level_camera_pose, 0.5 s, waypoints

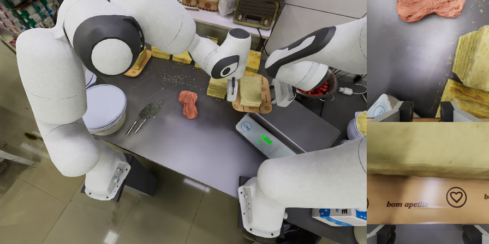R 405 624 479, -13 99 2, 14 0 99, 69. L 212 627 506, 12 99 -3, 14 1 99, 28. Camera 802, -1 88 47, 100 2 0
R601656370487599502514500599069 L553657377512599497514501599028

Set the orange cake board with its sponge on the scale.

R614656366486599499495500600072 L571657364514599500496501600030
